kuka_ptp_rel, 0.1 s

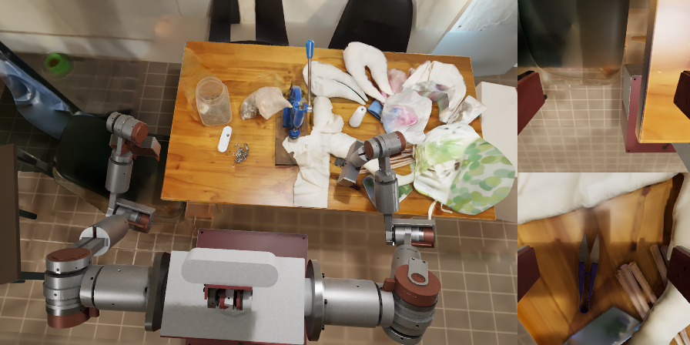R joints 135 -69 -105 -92 35 124 -52, 463 -350 78, 10 5 -99, 95 -32 8, 84. L joints -115 -87 105 -108 -11 132 -19, 469 421 92, 0 1 -100, -2 -100 -1, 84. Camera 28 -49 1312, 31 2 -95, 6 -100 0

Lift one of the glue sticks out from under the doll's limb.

R: PTP_REL {A1 1.84, A2 0.04, A3 -2.05, A4 2.15, A5 0.92, A6 -0.04, A7 -4.80}
